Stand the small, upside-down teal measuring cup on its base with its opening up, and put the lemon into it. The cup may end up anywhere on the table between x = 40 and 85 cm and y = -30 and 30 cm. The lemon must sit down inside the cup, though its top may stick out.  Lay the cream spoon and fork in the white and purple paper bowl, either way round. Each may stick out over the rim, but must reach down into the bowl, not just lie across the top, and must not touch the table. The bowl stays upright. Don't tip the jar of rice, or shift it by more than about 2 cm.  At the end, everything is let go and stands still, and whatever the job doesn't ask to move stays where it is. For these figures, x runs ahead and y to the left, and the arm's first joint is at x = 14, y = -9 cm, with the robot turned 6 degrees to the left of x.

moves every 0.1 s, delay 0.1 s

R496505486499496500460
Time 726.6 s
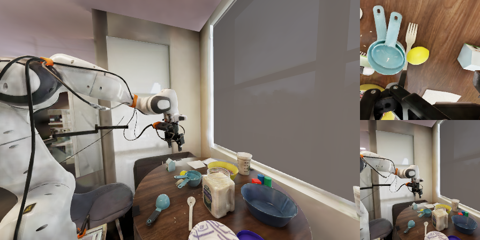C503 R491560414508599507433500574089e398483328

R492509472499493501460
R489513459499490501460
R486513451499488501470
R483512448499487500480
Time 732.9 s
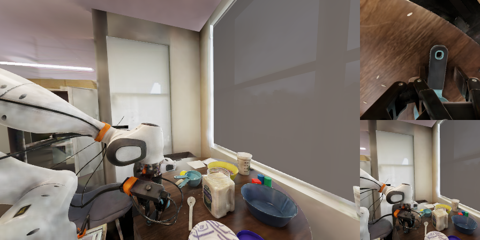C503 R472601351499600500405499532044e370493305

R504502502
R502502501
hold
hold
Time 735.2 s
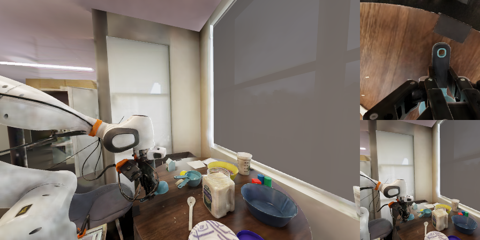C503 R463593368507600500433504574022e361498305

R481494535501528500490
R484495537501528500490
R489496541501528500490
R493498543501527500490
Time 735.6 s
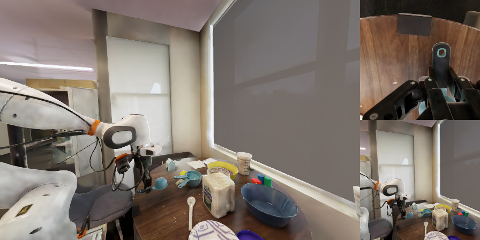C503 R459592378509600499458505590022e360497308

R495500545501527500490
R497502545501527500490
R498502545501528501490
R499503545501528501490
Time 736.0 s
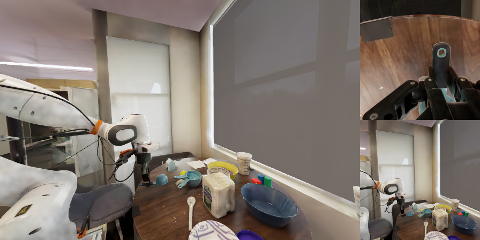C503 R458593389512599498484504599022e363495314

R499503546501528501490
R498503547501528501490
R497504548502528501490
R497504548502528501490
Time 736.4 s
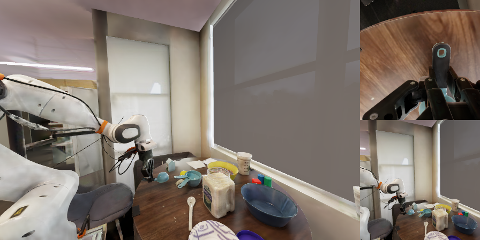C503 R458594400514599495513503599022e367491323

R496504548502528502490
R496504547502527502490
R496503537501519503490
R497503534501517503490
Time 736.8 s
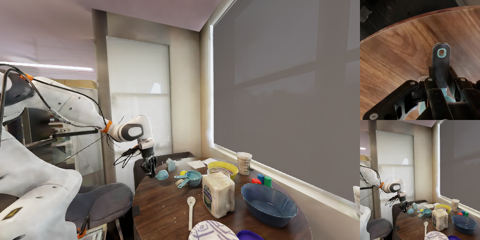C503 R458595412515599493539500592022e372489331

R497502530501516502490
R497502528500516502490
R497501524500512501490
R497504517499507502490
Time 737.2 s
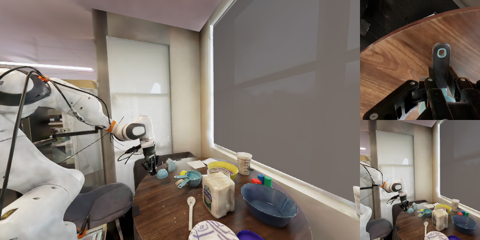C503 R458595418514599493553499585022e376488336

R498507511499504502490
R498509507
R498510506
R498508506
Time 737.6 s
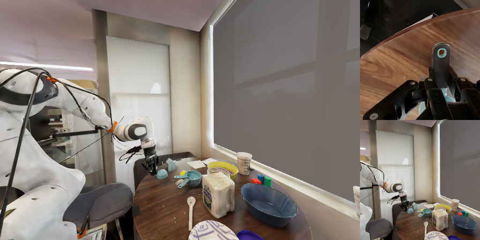C503 R458597420513599492556499583022e379487338

R497509505
R497509504
R497508504499499501540
R497506503499499501540
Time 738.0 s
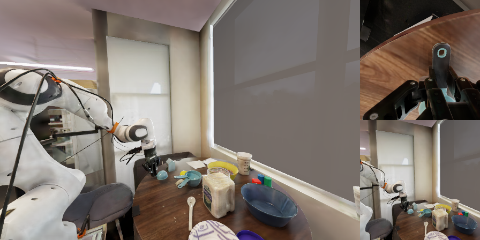C503 R458599421513599492556499583022e380487339

R497504502499499501540
R497503502500500501539
R498503502500500501529
R497503501499500501520
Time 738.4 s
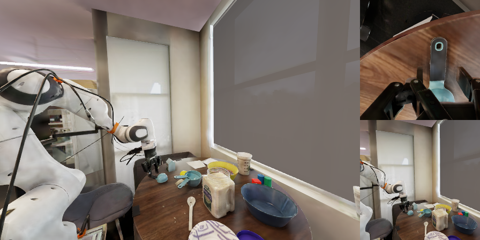C503 R458600421513599492555499583061e381487339

R497503501499500501510
R497502501
R498500501
hold
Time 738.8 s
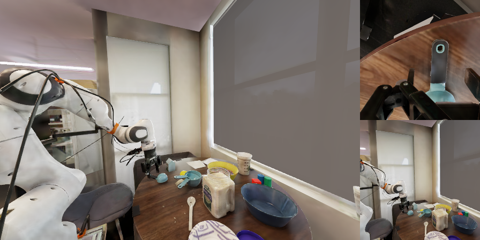C503 R457601421513599491555500583071e381487339

R499499501
R499498501
R499498502
R499498502
R499499501
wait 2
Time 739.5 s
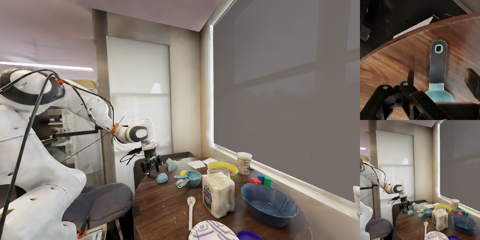C503 R457601422512599492555500583071e381487340

hold
R500496499496500494500
R500493499492500488500
R501490498488500482500
R502488496485500478500
R504489495485500476500
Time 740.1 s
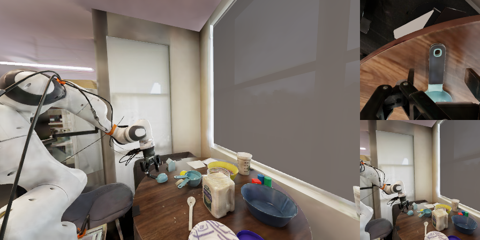C503 R456600422523596483556501583071e379488342

R505490494485500475500
R506491494485499475500
R507492494485499475500
R507492495485499475500
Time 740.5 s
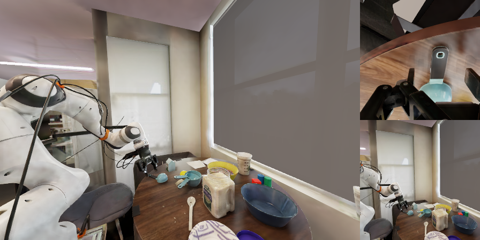C503 R455599422543585470556501583071e372491347

R507491496485500474500
R508491497484500474500
R508490498484499474500
R508490499484499473500
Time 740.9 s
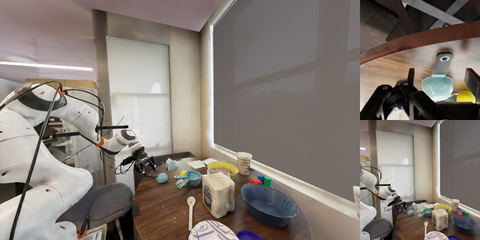C503 R455600421559570458556502583071e365497354

R508489500484498473500
R508488501484498473500
R508488502484498472500
R509491503487498477491
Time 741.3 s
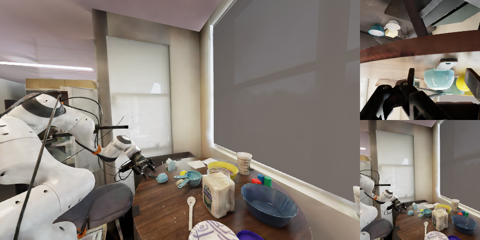C503 R454600420571549450557502582071e355506361

R510494504490498481491
R510496504492498485494
R509498504495499490496
R508499504496499493500
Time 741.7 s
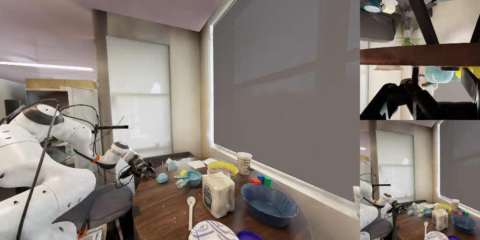C503 R455601420577535447556501583061e348515366

R506498504498499495500
R505498503498499497500
R504498503
R504498502
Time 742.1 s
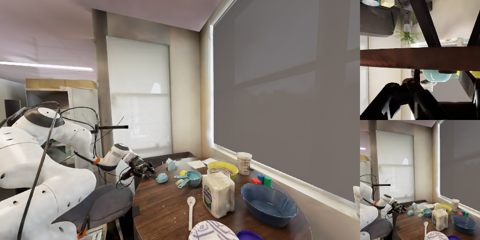C503 R456601420578532446556501583058e347518368

R504498502
R504498502499499498460
R504498503499499498460
R503499503499499499460
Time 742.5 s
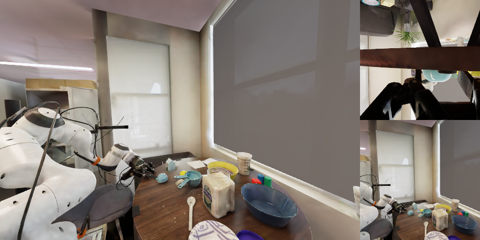C503 R456601420578531446556501583044e347518368

R502500503500499499460
R502500502500499500467
R501500502500499500477
R501500502500499500479
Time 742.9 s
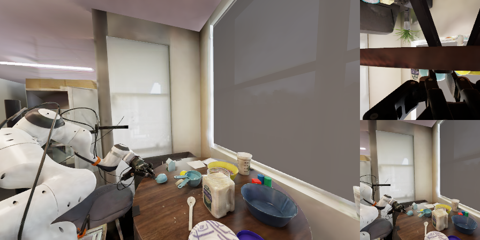C503 R457600420579530446556500583021e347519368

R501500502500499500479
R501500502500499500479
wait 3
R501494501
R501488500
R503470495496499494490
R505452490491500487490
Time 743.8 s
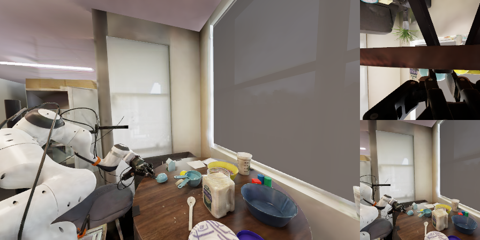C503 R458599422580529447555499583021e346520368

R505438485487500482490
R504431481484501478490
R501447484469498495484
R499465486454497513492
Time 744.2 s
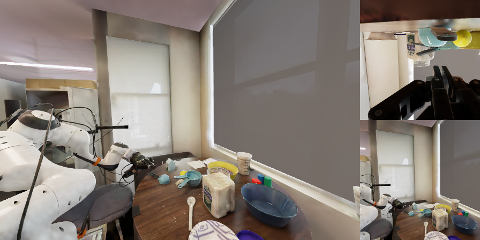C503 R460583420584509446554505584000e344521367

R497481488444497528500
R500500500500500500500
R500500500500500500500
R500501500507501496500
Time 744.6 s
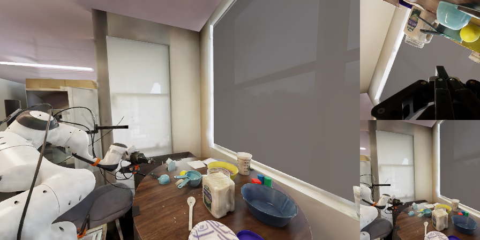C503 R460580419585503447548537579000e343522366

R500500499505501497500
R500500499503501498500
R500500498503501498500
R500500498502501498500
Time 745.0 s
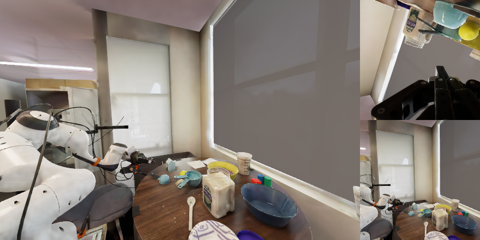C503 R461580420585503447549535580000e343522366

R500500498
R499500498
hold
hold
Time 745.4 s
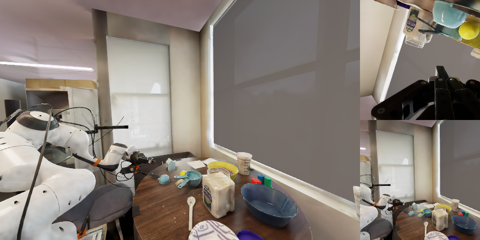C503 R461580420585502447550533580000e343522366

hold
hold
R499508499507502501540
R499515499513503502540
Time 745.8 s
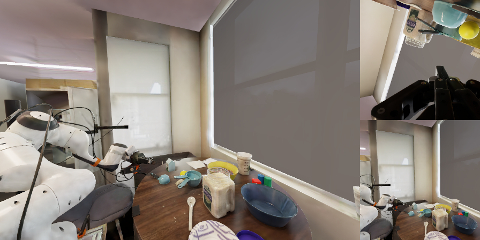C503 R461580419584503446550531581004e343522366

R500520501518503502540
R502523503521503502540
R503523504522503502539
R504523504522503502529
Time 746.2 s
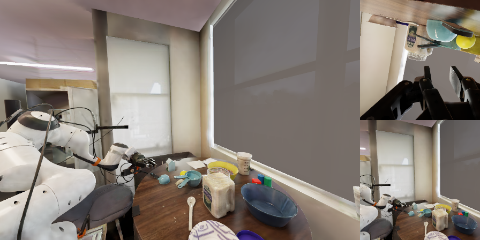C503 R460587419582515445553516583042e343522367

R504522503522503503520
R504521503522502503510
R503515501516501502500
R503514498510501502500
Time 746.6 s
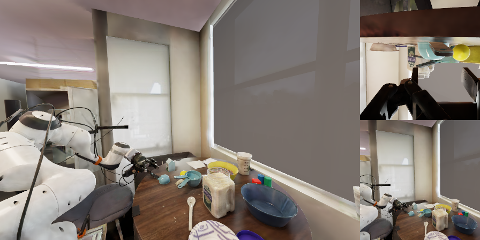C503 R460593421580527446556500583062e344522368

R502513497505500502500
R502513497503499501500
R502514498
R502513498
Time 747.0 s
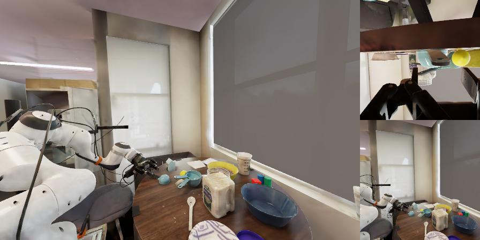C503 R460596421579529447557497582062e344522368

R503513498501499501491
R503512498501499501491
R503509498501499501494
R503506498
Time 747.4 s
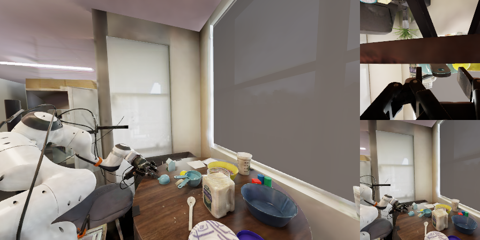C503 R460599421579530446557497582053e344523369

R502504499501499501460
R502504499501499501460
R502503498500499500460
R501502498500499500461
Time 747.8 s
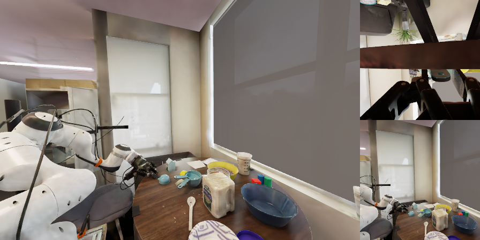C503 R461600421579530447556497582029e344523369

R501501499500499500472
R500500500500499500479
R499500500500499500479
R499500500500499500479
R499494500
R499488500
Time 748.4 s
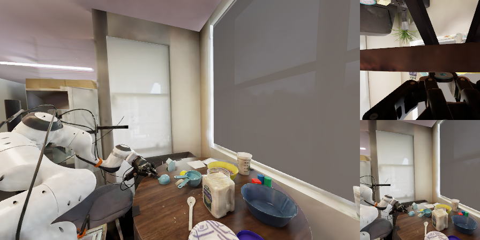C503 R461600420579530447556497583022e344523369

R500470495496500493490
R500453491491501487490
R500440486486501481490
R499433484483502477490
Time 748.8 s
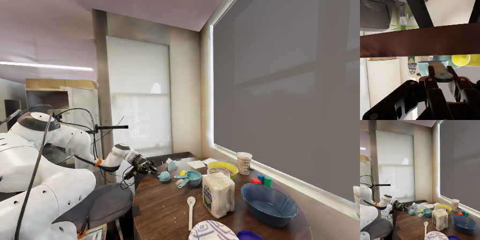C503 R462592419582522447555495583022e342525367

R499447487468499494490
R498463491453497512490
R498477494442497528490
R498486496437499536490
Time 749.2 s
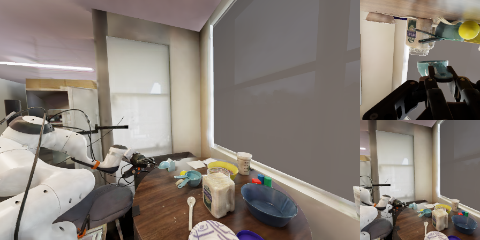C503 R462581417584503447551527582022e340526365

R497492496435500541490
R498495497434501544490
R499496498434501545490
R499495499434501545490
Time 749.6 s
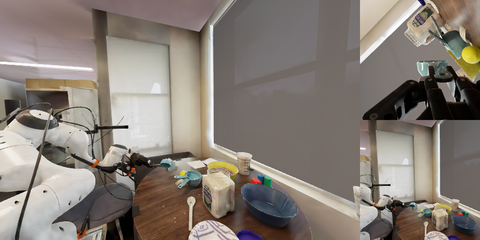C503 R461581415585500447527586543022e346518365

R498494501435501545490
R498493502435501545490
R498492503435501544490
R499490503435501544490
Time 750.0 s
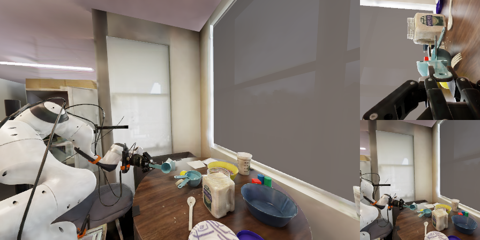C503 R461582414585502447484596479022e355509366

R499489503435501543490
R499488503435500543490
R499487503435500543490
R499487503436500542490
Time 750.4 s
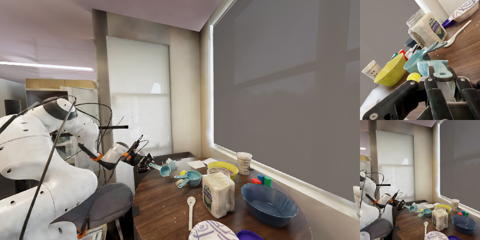C503 R461582414584503446452549427022e363505368

R501495499454501528490
R502502496472502515490
R502505494485502504490
R502506493491502500490
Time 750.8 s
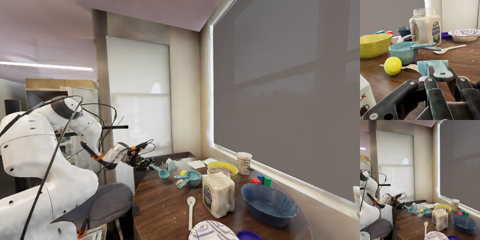C503 R461584413584504446446507416022e366503369

R502505494493502498490
R503503497495501497490
R503503500497501498490
R502504502
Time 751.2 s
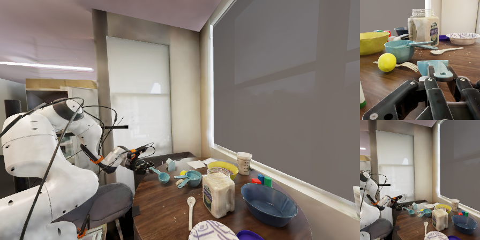C503 R461587411584499446446504416022e365505371

R502504502
R502504503
R502503503
R502503503
